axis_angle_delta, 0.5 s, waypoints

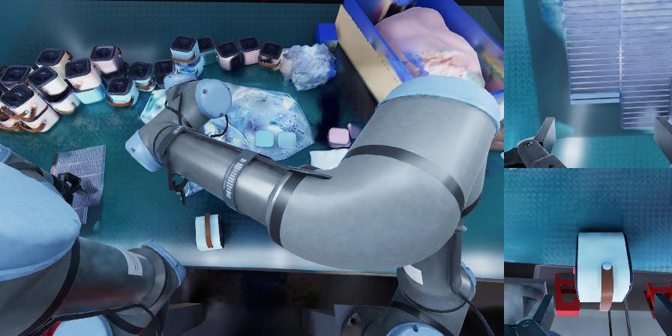R 316 140 114, -70 -12 -71, 18 -98 0, 87. L 305 509 41, 0 0 -100, 98 19 0, 87. Camera 94 -6 768, 45 2 -89, 4 -100 -1

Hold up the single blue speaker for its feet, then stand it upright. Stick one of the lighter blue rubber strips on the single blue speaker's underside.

right position: -1.5 -0.5 -1.9; rotation: -0.37 0.46 0.81 0.2
left position: -0.3 0.0 -0.8; rotation: 0.04 -0.02 1.00 1.1; gripper: 6.0
